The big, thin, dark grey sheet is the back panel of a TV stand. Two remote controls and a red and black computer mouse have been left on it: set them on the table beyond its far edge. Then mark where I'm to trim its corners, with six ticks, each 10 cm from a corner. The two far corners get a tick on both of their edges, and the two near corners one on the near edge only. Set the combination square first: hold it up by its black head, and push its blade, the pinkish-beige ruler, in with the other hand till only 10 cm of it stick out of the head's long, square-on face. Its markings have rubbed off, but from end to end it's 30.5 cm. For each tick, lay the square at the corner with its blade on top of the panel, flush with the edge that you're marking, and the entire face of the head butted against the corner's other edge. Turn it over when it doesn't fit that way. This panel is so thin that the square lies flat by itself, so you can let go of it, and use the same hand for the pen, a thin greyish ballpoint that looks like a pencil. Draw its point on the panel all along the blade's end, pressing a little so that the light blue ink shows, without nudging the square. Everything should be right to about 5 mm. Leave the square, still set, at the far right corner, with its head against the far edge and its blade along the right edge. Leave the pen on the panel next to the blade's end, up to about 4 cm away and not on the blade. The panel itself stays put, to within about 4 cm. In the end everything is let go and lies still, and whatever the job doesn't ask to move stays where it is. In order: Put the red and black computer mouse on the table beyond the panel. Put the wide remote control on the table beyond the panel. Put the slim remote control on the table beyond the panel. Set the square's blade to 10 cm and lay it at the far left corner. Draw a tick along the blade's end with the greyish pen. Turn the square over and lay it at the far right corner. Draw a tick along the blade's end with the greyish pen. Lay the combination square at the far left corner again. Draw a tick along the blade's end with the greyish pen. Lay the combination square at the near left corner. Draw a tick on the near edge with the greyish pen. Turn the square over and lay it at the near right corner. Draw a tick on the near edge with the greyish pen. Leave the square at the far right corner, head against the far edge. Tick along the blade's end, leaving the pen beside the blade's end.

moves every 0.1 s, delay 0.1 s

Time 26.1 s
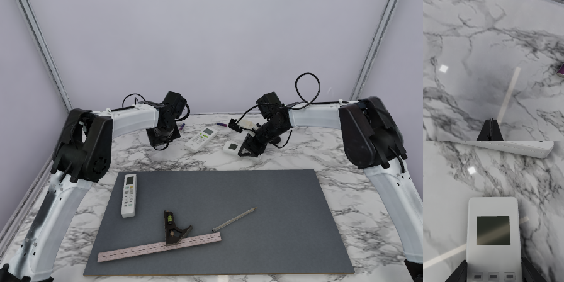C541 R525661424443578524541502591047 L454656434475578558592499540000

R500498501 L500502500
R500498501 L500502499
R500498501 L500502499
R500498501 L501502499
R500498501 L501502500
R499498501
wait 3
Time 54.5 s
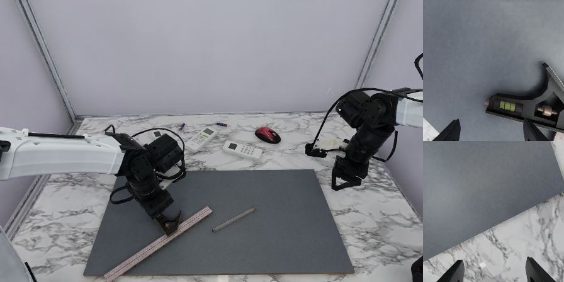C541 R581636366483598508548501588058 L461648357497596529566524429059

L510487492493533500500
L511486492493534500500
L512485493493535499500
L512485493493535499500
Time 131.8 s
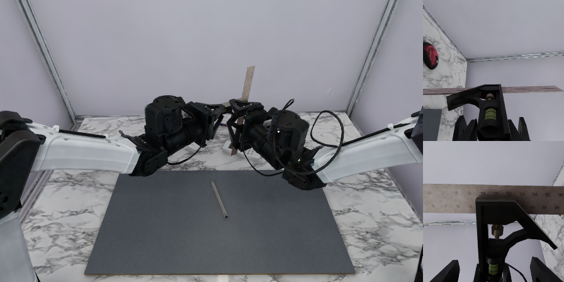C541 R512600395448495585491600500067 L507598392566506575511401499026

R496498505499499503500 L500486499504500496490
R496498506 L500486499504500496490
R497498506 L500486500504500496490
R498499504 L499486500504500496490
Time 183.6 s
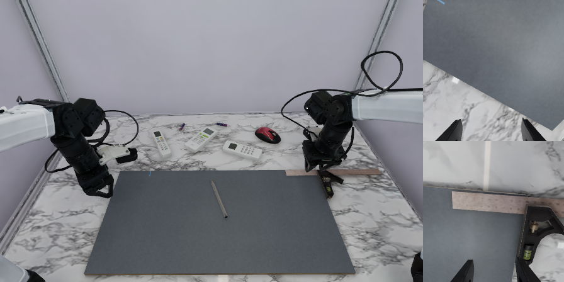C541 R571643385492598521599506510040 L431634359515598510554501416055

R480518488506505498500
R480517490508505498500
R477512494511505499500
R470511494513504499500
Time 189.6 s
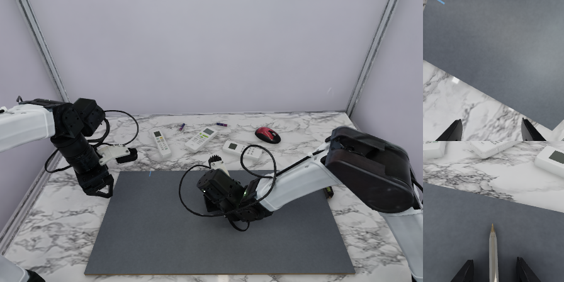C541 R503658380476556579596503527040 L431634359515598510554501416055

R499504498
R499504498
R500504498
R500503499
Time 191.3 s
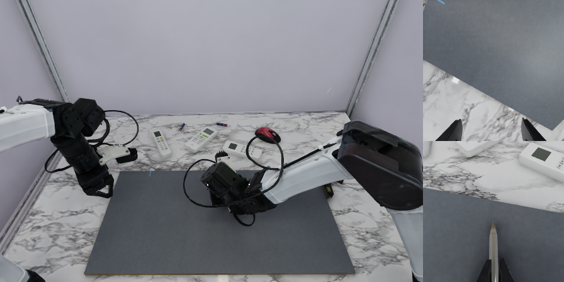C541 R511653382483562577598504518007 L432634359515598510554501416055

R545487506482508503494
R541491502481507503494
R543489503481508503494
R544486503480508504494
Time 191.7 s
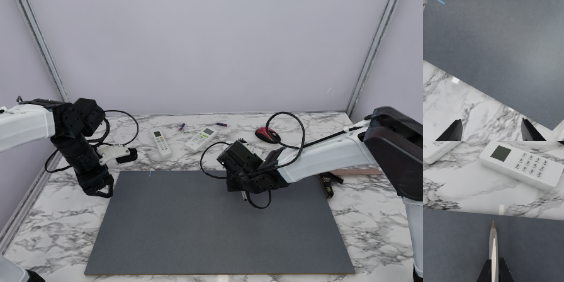C541 R522652386489571570599506509007 L432634359515598510554501416055

R540485502482507504494
R541482503482508505494
R540480503482509506494
R535479502483508506494
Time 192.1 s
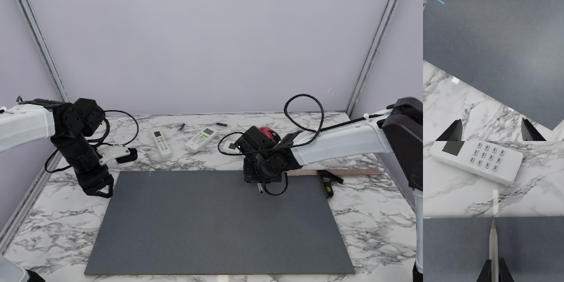C541 R538652388497582557600506496007 L432634359515598510554501416055

R536476505483508507494
R537475505483508507494
R534475503484507507494
R531479501485507507494
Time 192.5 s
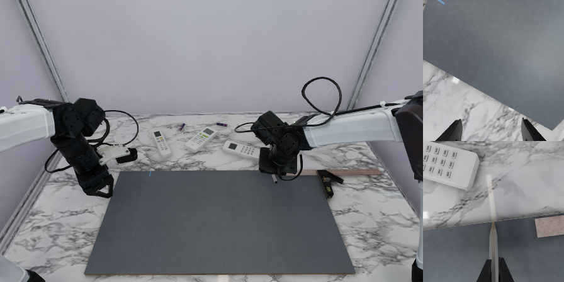C541 R550651392501590544598507484007 L432634359515598510554501416055

R525482498487505507494
R520485497488504506494
R516485498490503506494
R507489497493502506494
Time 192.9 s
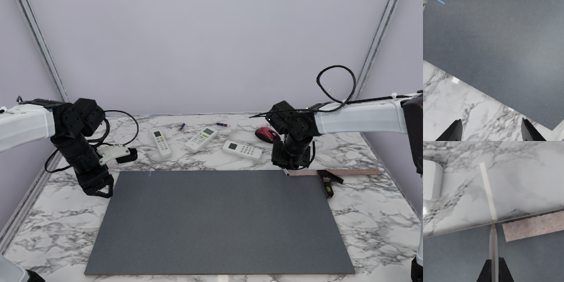C541 R558650393502594535597507476007 L432634359515598510554501416055

R500493495495500505494
R496497493495499504494
R495500493496499504494
R496500493496499504494
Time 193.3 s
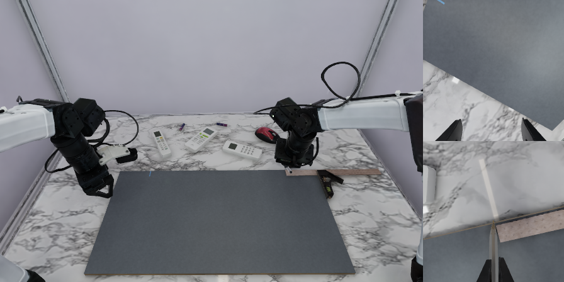C541 R559650393501594533597507475007 L432634359515598510554501416055

R495503493496499503494
R494505493496499503494
R495505493496500503494
R496504493496500503494
R496503493496499503494
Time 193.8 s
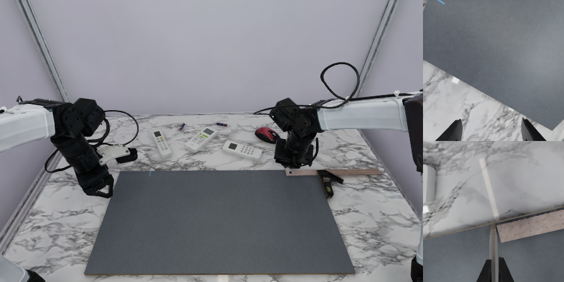C541 R559650393501594533596508474007 L432634359515598510554501416055

R496502493496499503494
R496502493496499503494
R496502493496499503494
R497502494497499503494
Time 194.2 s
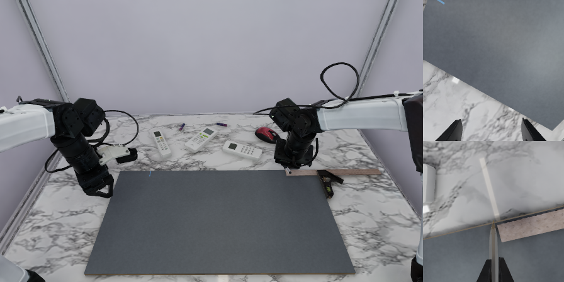C541 R558651393500595532596508474007 L432634359515598510554501416055

R498502495497499502494
R500502496
R500500498
R501500499
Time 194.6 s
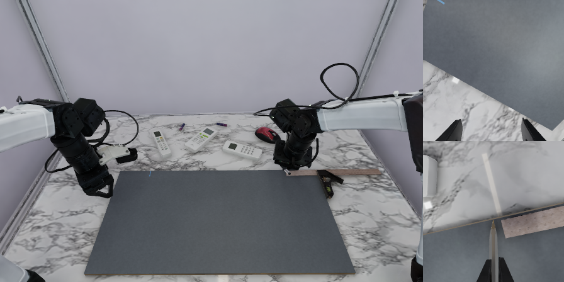C541 R557651392498595530596510475007 L432634359515598510554501416055

R502500499
R502499499
R502499500
hold
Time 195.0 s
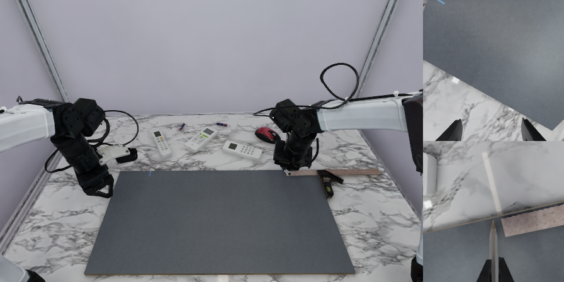C541 R557651391498596529596510475007 L432634359515598510554501416055

hold
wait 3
R500499502501503500494
R500499502501505501494
R500501502500507501494
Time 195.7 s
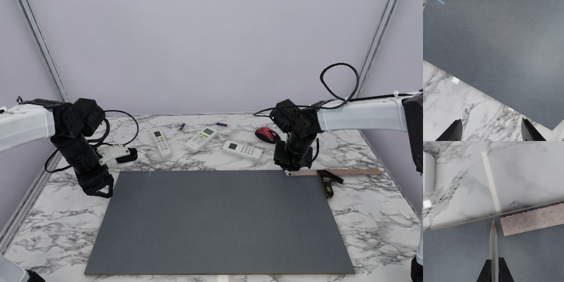C541 R557652391498596529596510474007 L432634359515598510554501416055

R500503502500508501494
R501506501499507500494
R501508501499505499494
R501507501499503499494
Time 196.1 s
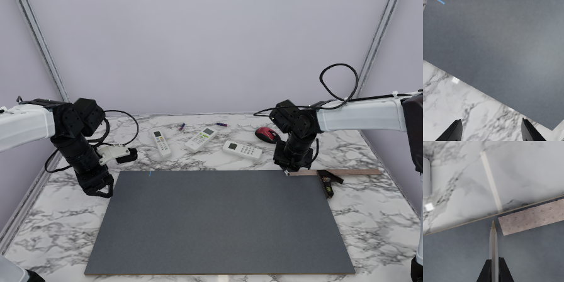C541 R558652391498596528594511469007 L432634359515598510554501416055

R501505502
R501504502
R500503502
R500503502
R500503502
R501503502
R501503502
R500502502
R500502502
R500502502
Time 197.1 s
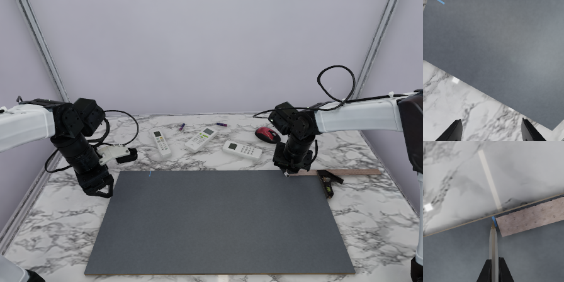C541 R558654390499596527594510467007 L432634359515598510554501416055

R500502502
R500502502
R500502502
R500502502
R500502502
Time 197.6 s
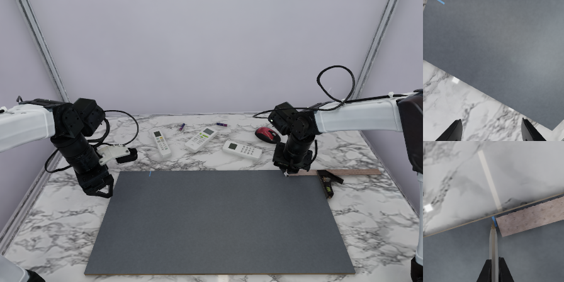C541 R558654390500596527594510467007 L432634359515598510554501416055

R501502502
R500502502
R499502501
R498502501
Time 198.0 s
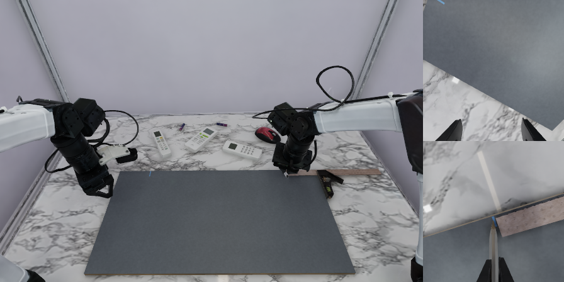C541 R558654390500596528594509467007 L432634359515598510554501416055

R499502501
R499501499
R498501498
R498501494499501501494
R499501491
R500501491
R501501488
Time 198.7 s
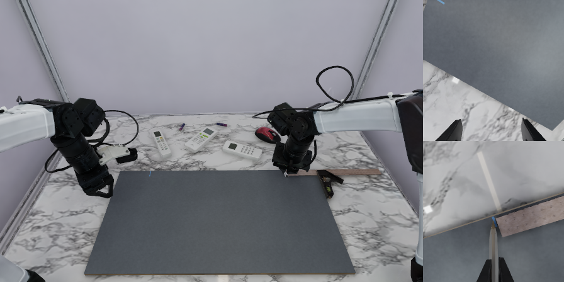C541 R558654390501596528594509466007 L432634359515598510554501416055

R501501485
R501501484
R501501482
R501500481497500502494
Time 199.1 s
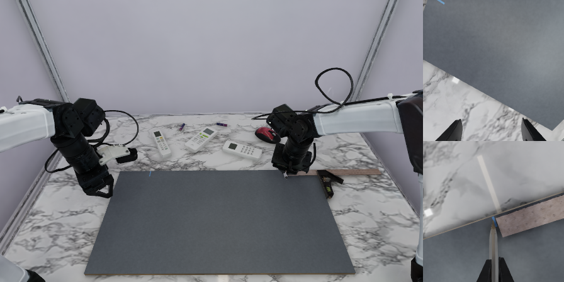C541 R557654390501595531593510465007 L432634359515598510554501416055

R502500481496500502494
R502500481495500502494
R502500481494499501494
R502500481494499501494
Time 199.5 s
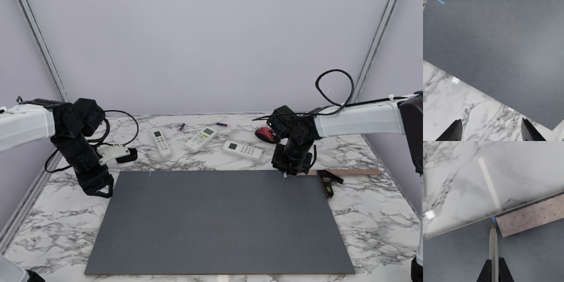C541 R557654390501595532593511465007 L432634359515598510554501416055

R502500481494499501494
R502500481494499501494
R502500482494499501494
R501499484494499500494
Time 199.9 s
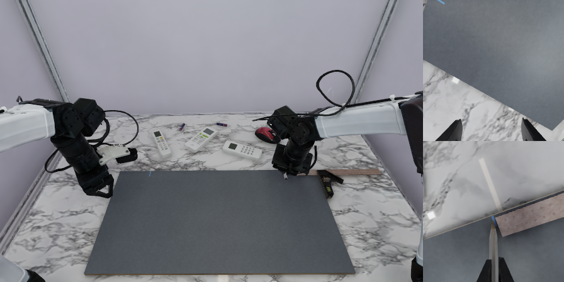C541 R558654389501595533593512464007 L432634359515598510554501416055

R501499486495499500494
R500500489496499500494
R500500491496499500494
R500500497
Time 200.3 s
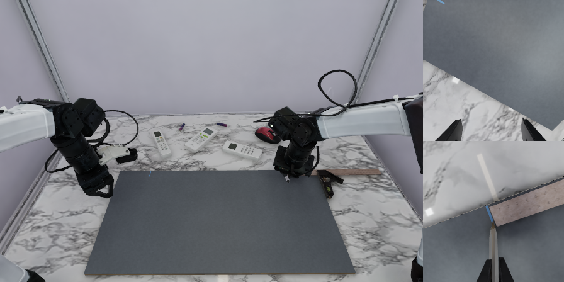C541 R558654386501596529593510465007 L432634359515598510554501416055

hold
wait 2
R499495502501497501494
R498489503503495501494
R497483504504493501494
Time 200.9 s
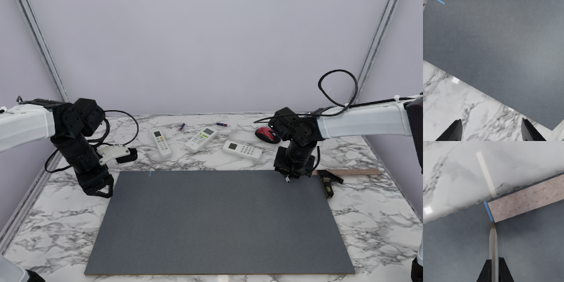C541 R558654385500596528593510465007 L432634359515598510554501416055

R497478507507491501494
R497479511508493501494
R496480516510495502494
R490481516514496501494
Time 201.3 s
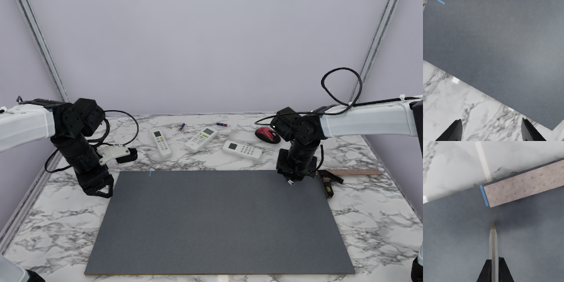C541 R559653381499598522595507471007 L432634359515598510554501416055

R485481515518496501494
R475478509526494499494
R467474509533493498494
R462471510538493498494
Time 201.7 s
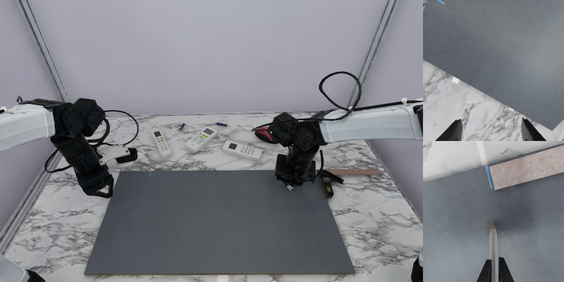C541 R556653376500597524597506478007 L432634359515598510554501416055

R459468515541494499494
R460466518543496500494
R460465518543497501494
R461466517544498502494
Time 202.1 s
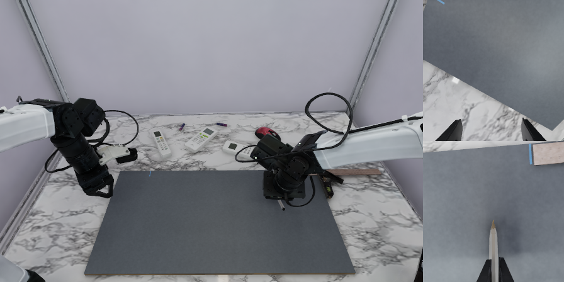C541 R545653367501588547600501496007 L432634359515598510554501416055

R461467516544498504494
R463467518543499507494
R464467519542500510494
R470474523535503511494
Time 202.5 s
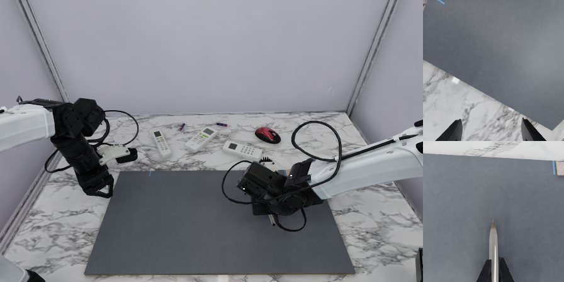C541 R536651364496573568600500507007 L432634359515598510554501416055

R477482524528504510494
R484488525522506509494
R488491523518506508494
R490492521516505507494
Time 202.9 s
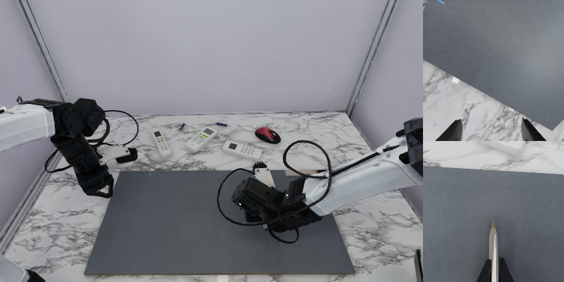C541 R532654365493565576600501508007 L432634359515598510554501416055

R491494519514505506494
R492495518514505505494
R492494517513505505494
R493491517513505505494
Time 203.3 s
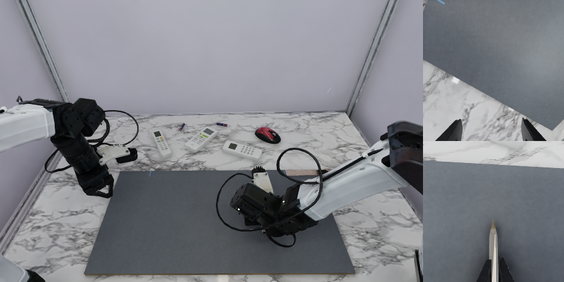C541 R532659365494565576600500507007 L432634359515598510554501416055

R493490517513504505494
R494492516512504504494
R495492515512504504494
R495494514511504503494
